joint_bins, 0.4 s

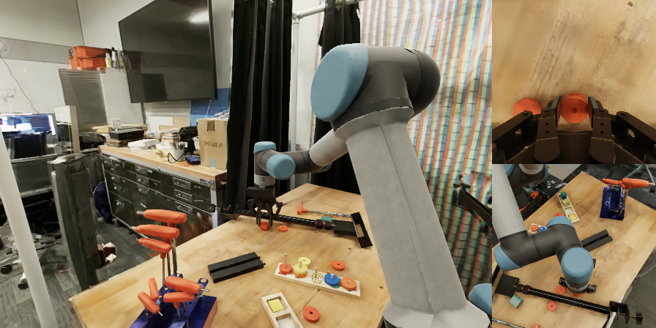R joints -208 -61 95 -123 -90 -145, 620 -174 32, 0 0 -100, 89 46 0, 33. Camera 84 462 465, 68 -69 -24, -71 -70 -2

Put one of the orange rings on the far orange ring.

128 128 128 127 128 128 156
